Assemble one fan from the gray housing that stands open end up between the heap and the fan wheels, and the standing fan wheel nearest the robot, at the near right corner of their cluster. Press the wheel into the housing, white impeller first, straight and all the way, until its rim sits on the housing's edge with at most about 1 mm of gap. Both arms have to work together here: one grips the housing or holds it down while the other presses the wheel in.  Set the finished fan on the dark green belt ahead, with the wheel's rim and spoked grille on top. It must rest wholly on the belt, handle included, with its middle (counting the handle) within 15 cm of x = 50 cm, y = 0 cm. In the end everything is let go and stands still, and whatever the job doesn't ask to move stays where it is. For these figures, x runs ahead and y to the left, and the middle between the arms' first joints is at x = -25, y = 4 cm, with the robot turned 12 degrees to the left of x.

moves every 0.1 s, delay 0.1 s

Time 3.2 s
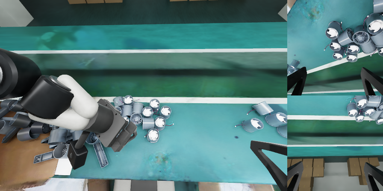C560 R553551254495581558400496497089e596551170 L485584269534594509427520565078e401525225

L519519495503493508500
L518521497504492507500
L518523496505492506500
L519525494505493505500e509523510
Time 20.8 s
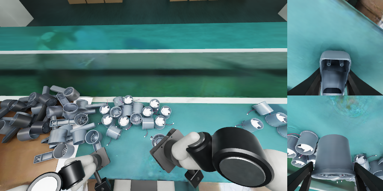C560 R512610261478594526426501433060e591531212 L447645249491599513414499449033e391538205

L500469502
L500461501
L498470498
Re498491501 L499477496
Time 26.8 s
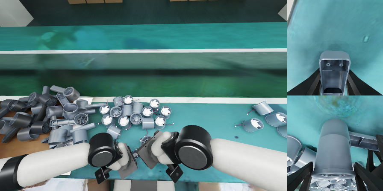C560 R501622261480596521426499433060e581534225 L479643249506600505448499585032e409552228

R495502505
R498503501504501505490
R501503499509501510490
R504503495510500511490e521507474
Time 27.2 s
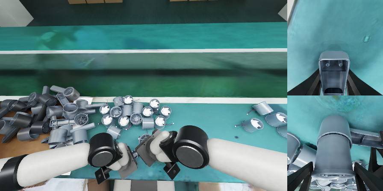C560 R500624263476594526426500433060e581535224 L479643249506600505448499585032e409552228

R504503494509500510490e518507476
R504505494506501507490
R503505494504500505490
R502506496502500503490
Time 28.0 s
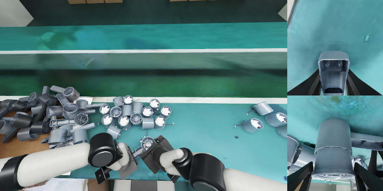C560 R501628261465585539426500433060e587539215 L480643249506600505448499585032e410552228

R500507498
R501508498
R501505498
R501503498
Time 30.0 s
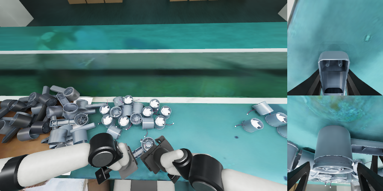C560 R502629260464585538426499433069e587540215 L480643249506600505448499585032e410552228

R497486506503500501475
R499494503502500500488
R498496502
R498499502e498496503
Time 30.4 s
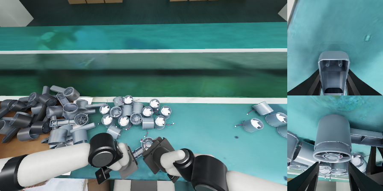C560 R501626261463584540426500433043e588538214 L480643249506600505448499585032e410552228

R498503502e497498504
R499506505
R499507505
R499507503
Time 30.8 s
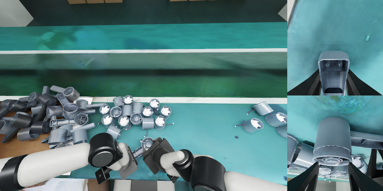C560 R501628261463584541426500433043e587538215 L480643249506600505448499585032e410552228

R498508502
R499508501
R499507501
R499505501
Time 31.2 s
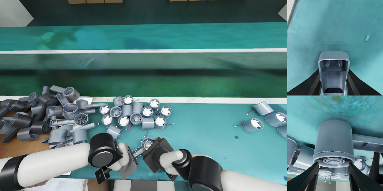C560 R501630262463583541426501432043e587539216 L480643249506600505448499585032e410552228

R500505501
R500499501
R500493501
R500492501500501500531
R499492501500501500531e499491502
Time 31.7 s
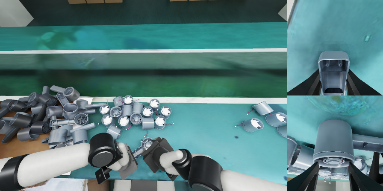C560 R501630262463583541426500433050e587539216 L480643249506600505448499585032e410552228

R498494500500500500518e498493503
R498495504
R496501505
R496507505
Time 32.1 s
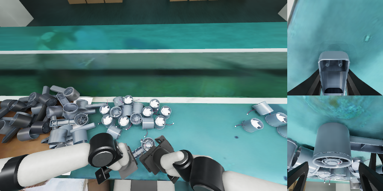C560 R501629260463584540426499432073e587538216 L480643249506600505448499585032e410552228

R498509505
R499508503
R499505503
R498505503
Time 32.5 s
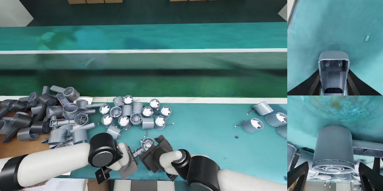C560 R501632261463584541426500433073e586540217 L480643249506600505448499585032e410552228

R498505503
R498505502e496499505
R498504502e496498505
R498502503
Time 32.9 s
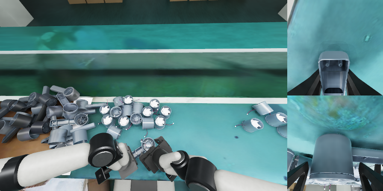C560 R501636260463584540426500433073e585541217 L480643249506600505448499585032e410552228

R497497508502500501472
R498496506502500501472
R496495504501500502484
R495495504501500502486
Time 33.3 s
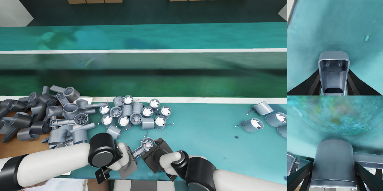C560 R502637260464584540426501433060e585541218 L480643249506600505448499585032e409552228

R495495503501500502486
R496495503501500502486
R496496503
R497497503
R497497503
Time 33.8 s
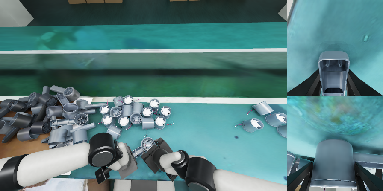C560 R502637261464584540426501433060e585541218 L479643249506600505448498585032e409552228

R498497503
R498498501
R498498501
R498498501
R498498501
R498498501
R498498501
R499498501
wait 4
L500501499500500500525
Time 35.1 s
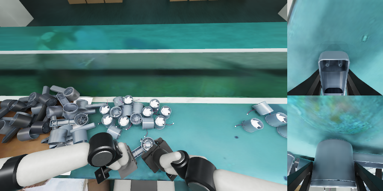C560 R502637261463584540426500433060e585541218 L479643249505600505448498585032e409552228

L500501499500500500525
R502501500 L500501499499500500518
R506508495499500497490
R506508494499500497490
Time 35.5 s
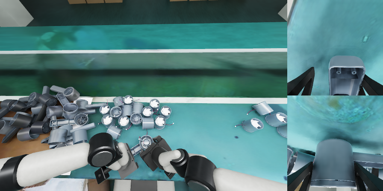C560 R500635263461582542426499433060e585541218 L479643249505600505448498585055e409552228

R505507496
R505505497
R504504498 L500485500
R503503499 L499470500
R502501500 L500461501
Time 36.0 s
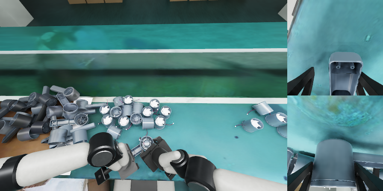C560 R500635262462583541426499433060e585540218 L480641248506600504448500585056e409550228

R503483502 L494456502
R504466504 L485452501
R509459508500503500490 L478450502503499502500e481463486
R513463512501506500490 L478450503503499502500e483463484
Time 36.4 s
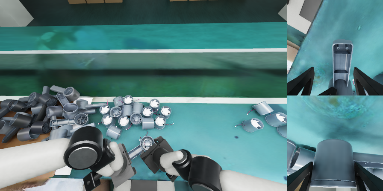C560 R501629261462583540426499433060e586536217 L478623246507600503449501586056e405539228

R519469517501508499490 L485471501
R521472519501509499490 L491490503
R523477523501509500490 L497500501
R524481524501509500490 L498500500
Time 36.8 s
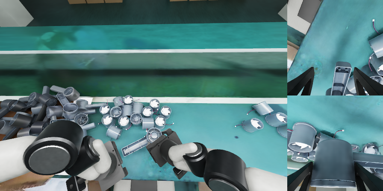C560 R509617268468583545418500442060e589527213 L474612247506600505448499586056e401530224

R517489517500506500490 L498500500e501491500
R517492518500505500490 L498500500e502490500
R523495524499506500490 L500499502
R524494525500506499490 L501500504
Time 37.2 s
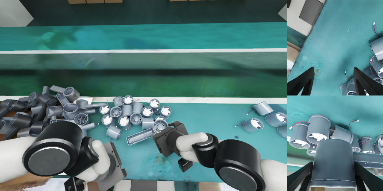C560 R515613275471583548414499449060e589524211 L473613246505600504448500585056e402529224

R522495525500506500490
R522498527500507501490
R523498529500507500490e502507502
R519500526500506500490e501510504 Le502491500
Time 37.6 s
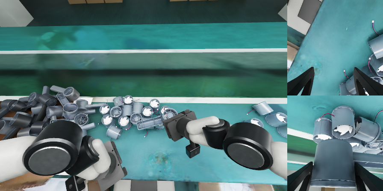C560 R524611286477583551409501458060e589523211 L473612247506600505448499585056e402528224

R519504526499506501490 Le502491500
R521507525498506500490
R517503529499506501490
R515502531500506501490
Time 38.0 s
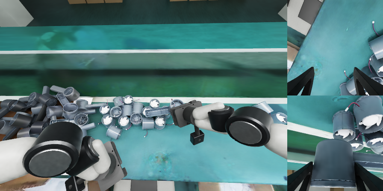C560 R533612297482583552406501466060e589527214 L473613246505600504448499585056e402527224

R515503530500506501490
R513505529499506501490e495517511
R513508529499506501490e494521513
R512509526499506501490
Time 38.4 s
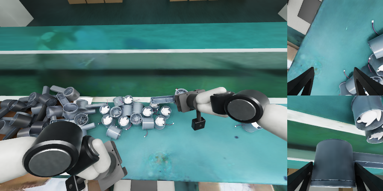C560 R539612310487583555403501475060e587531219 L473612247506600505448499585056e402526224

R513512526499506501490
R513510531500506501490 Le502494500
R509507526500505501490 Le502493500
R507509524500506501490
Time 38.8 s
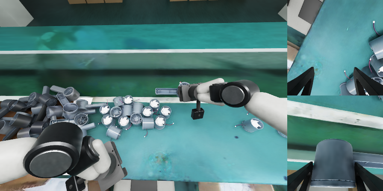C560 R546616321492583556401501484060e582537225 L473613246506600504448499585056e403526224

R508512529500507501490
R506509521500505501490
R502510518499505501490e486517511
R504513523499507501490e480521514
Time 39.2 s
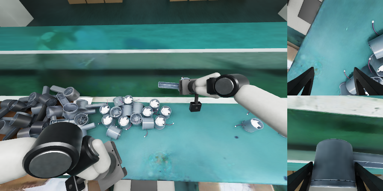C560 R549619331497583556400501493060e576542230 L473613247506600505448499585056e403525225

R507519523500509501490
R503522518499509501490
R501520515499507501490
R500517515500505501490
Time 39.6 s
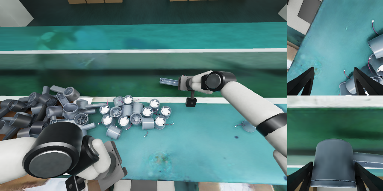C560 R553627339504583555400501505060e568549236 L473612247506600505448499585056e403525225

R498516512
R497514510
R496512506
R497509503 Le502494500
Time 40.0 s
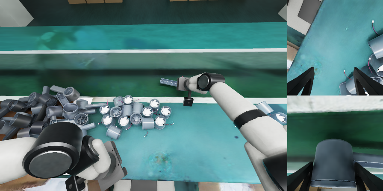C560 R554634342506584554400501508060e558552241 L473613247506600505448499585056e403524225

R497507502 Le502494500
R499508501
R500507501e487497506
R499507500e488497505
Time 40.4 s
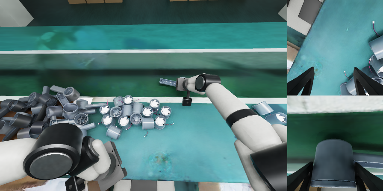C560 R553636343505583555400501508060e554553243 L473613246505600504448499585056e404523225

R499502501500500501521
R497498503501500501521
R499500500500500501516
hold
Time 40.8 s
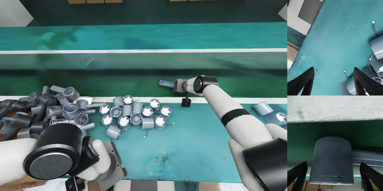C560 R553638343505583555400500509078e551553244 L473613246505600504448499585056e404523225

R502501499
hold
hold
R500485499
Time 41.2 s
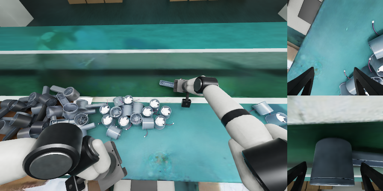C560 R553638343505584555400500509079e552552244 L473613246506600505448499585056e404523225

R500471498
R507471505503501499500
R510469505504500498500
R503476496
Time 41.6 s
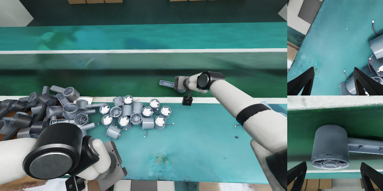C560 R552630343504583555400499508079e557546242 L473613247506600505448499585056e404523225

R501481493
R506488496
R503488497e514497493
R498489495e514498493
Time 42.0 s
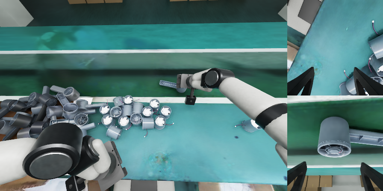C560 R553624341504583556400500508079e564543239 L473613247506600505448499585056e404523225

R498490494 Le502495500
R502493493 Le502494500
R502494493
R499496494
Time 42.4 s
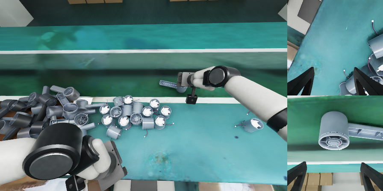C560 R553621339504583556400499509079e568541237 L473612247506600505448499585056e404522225

R499494495
R498493496
R499494496
R499497497
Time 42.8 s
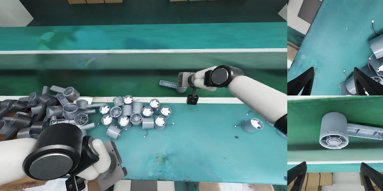C560 R553619338504583556400499509079e570540236 L473613247506600505448499585056e404522225

R499499497
R498500498
R498500498
R498500498
R498500498
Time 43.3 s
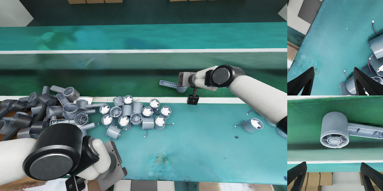C560 R553618338504583556400499509079e571540235 L473613247506600505448499585056e404522225

R499500498
hold
hold
hold
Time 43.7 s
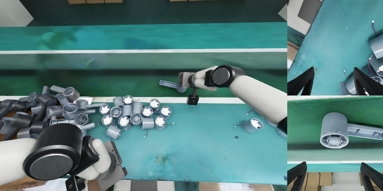C560 R553618337504583556400500508079e571540235 L473613247506600505448499585056e404522225

hold
hold
hold
hold
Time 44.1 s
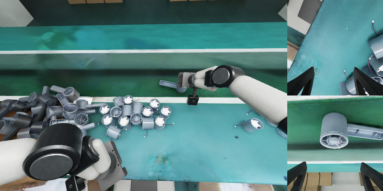C560 R553618337504583556400500508079e571540235 L473613247506600505448499585056e404522225

hold
hold
hold
hold
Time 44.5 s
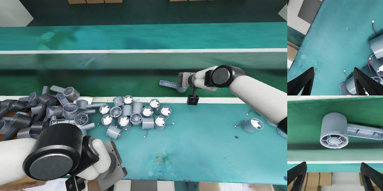C560 R553618337504583556400500508079e571539235 L473613247506600505448499585056e404522225

hold
hold
hold
hold
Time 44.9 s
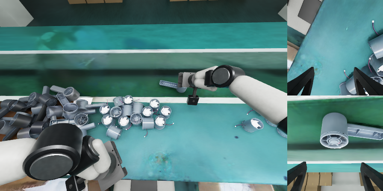C560 R553618337504583556400500508079e571539235 L473613247506600505448499585056e404522225

done
